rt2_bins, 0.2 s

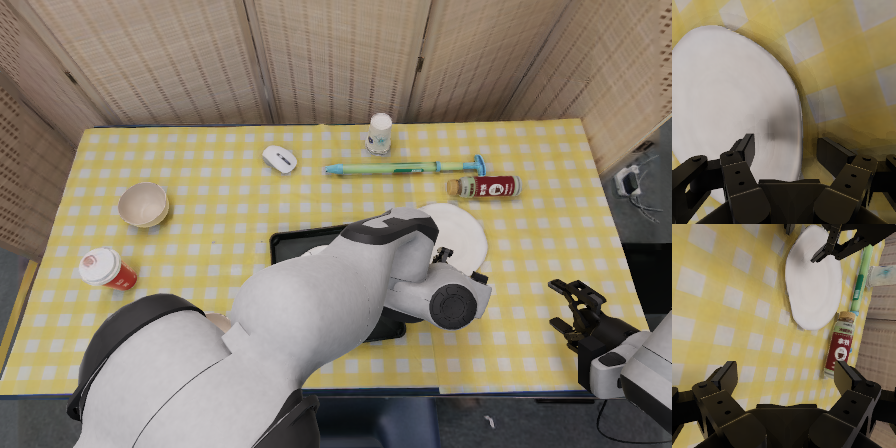R 398 -440 126, 66 27 -70, 65 26 72, 85. L 489 -236 17, 43 -15 -89, -83 31 -45, 57. Camera 234 -24 857, 41 2 -91, 2 -100 -1

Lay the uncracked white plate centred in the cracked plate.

0 128 128 128 128 128 128 0 136 125 129 128 128 128 84
